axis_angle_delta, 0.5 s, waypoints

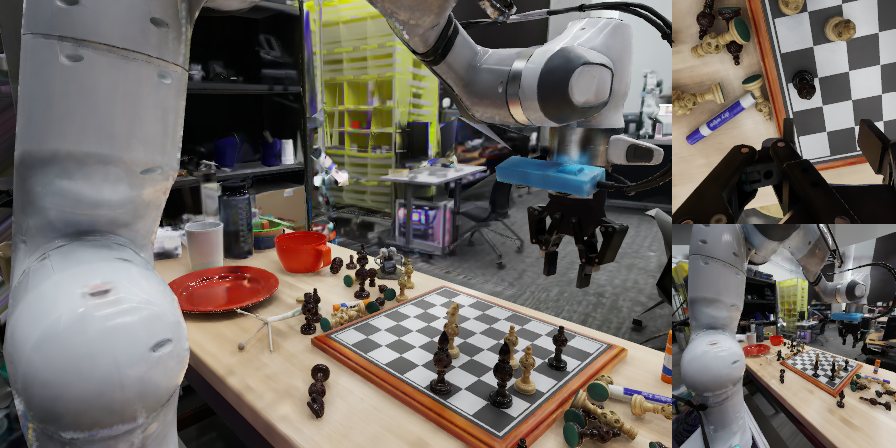R 590 -131 167, 1 1 -100, 23 97 1, 47. Camera -67 -381 409, 63 73 -25, 76 -66 -1

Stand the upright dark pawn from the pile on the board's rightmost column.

position: -0.2 -0.4 -0.2; rotation: -0.53 0.75 -0.39 1.4; gripper: 4.6
